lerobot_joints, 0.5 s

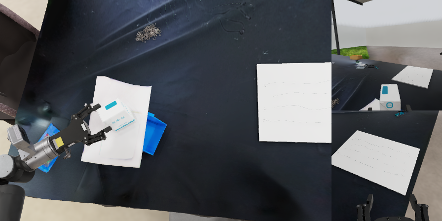R joints -43 16 60 -119 9 26 71, 254 -420 157, 73 32 -61, 39 -92 -1, 70. L joints 29 53 -10 -80 -57 -26 -73, 339 327 167, 54 -84 -5, -84 -54 -1, 65. Camera 152 14 858, 29 19 -94, 6 -98 -18
{"right_j1.pos": -43.4, "right_j2.pos": 15.8, "right_j3.pos": 59.7, "right_j4.pos": -118.6, "right_j5.pos": 9.4, "right_j6.pos": 25.9, "right_j7.pos": 71.4, "right_grip.pos": 100, "left_j1.pos": 29.2, "left_j2.pos": 53.0, "left_j3.pos": -10.0, "left_j4.pos": -79.9, "left_j5.pos": -57.1, "left_j6.pos": -26.1, "left_j7.pos": -72.9, "left_grip.pos": 93}

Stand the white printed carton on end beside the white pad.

{"right_j1.pos": -43.4, "right_j2.pos": 15.8, "right_j3.pos": 59.7, "right_j4.pos": -118.6, "right_j5.pos": 9.4, "right_j6.pos": 25.9, "right_j7.pos": 71.4, "right_grip.pos": 100, "left_j1.pos": 26.4, "left_j2.pos": 54.8, "left_j3.pos": -4.0, "left_j4.pos": -82.6, "left_j5.pos": -56.6, "left_j6.pos": -26.3, "left_j7.pos": -67.4, "left_grip.pos": 16}
